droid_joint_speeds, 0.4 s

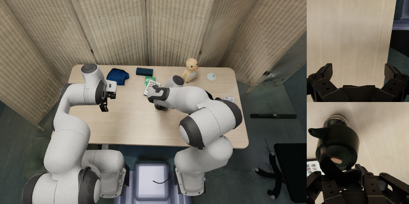R joints 7 -3 16 -151 40 156 57, 423 -63 138, 10 31 -94, -91 42 4, 0. L joints 0 -40 -1 -153 -1 113 44, 335 241 307, 1 0 -100, -100 0 -1, 85. Camera -174 -26 1245, 48 0 -88, -3 -100 -1

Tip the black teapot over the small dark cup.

[-0.05, -0.10, -0.03, 0.06, -0.12, -0.17, 0.08, 1.00, 0.00, 0.00, 0.00, 0.00, 0.00, 0.00, 0.00, 0.00]
